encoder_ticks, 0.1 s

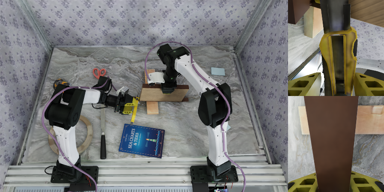R joints 25 122 112 -77 -7 -67, 374 -102 127, -1 13 -99, 100 5 0, 22. L joints -18 117 58 -9 77 -40, 298 49 83, -19 -96 -21, 26 -26 93, 35. Camera -144 3 971, 49 0 -87, 0 -100 0
2334,3435,3320,1176,1971,1291,22,1848,3374,2706,1945,2928,1594,35

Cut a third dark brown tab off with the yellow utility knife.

2334,3435,3320,1176,1971,1291,0,1848,3391,2691,1934,2899,1588,0
